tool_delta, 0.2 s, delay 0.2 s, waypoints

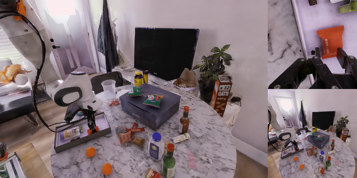R -266 545 564, 0 100 0, -26 0 97, 37. Camera 588, -3 47 88, 100 6 0

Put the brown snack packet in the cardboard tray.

R447465439500500524499
